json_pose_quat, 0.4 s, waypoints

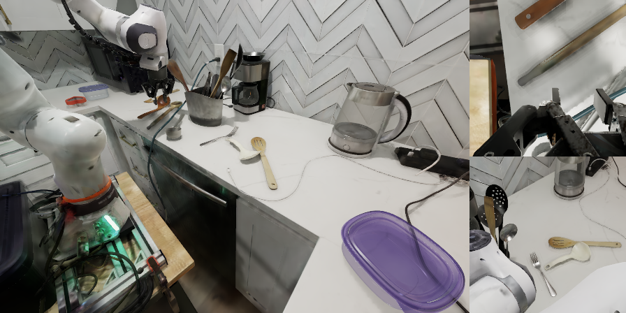R 366 258 119, -2 26 -97, 100 1 -2, 39. Camera 42 -592 411, 55 60 -58, 73 -68 0
{"arm": {"position": [0.366, 0.258, 0.119], "rotation": [0.101, -0.699, -0.703, -0.084], "gripper": 0.039}}

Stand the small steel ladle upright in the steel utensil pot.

{"arm": {"position": [0.371, 0.164, 0.099], "rotation": [0.077, -0.879, -0.446, -0.152], "gripper": 0.038}}
